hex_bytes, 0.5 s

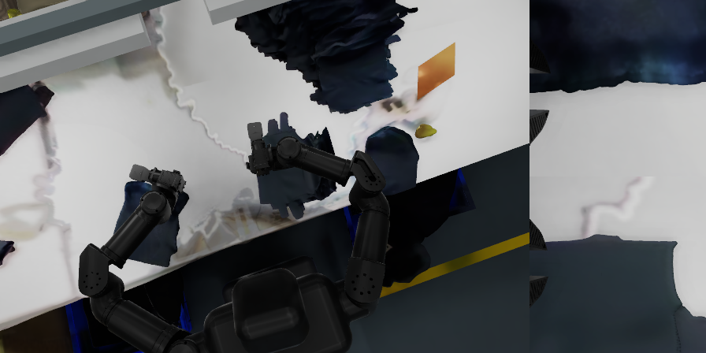R -11 1386 280, 0 100 1, 98 0 18, 22. L -320 1389 205, -6 100 2, 30 0 95, 32. Camera 1432, 0 98 18, 100 0 0

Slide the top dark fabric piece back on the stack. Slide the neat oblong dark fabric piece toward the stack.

7EA7E98217EA7EF806C378287DF84F81D80F81DAA8
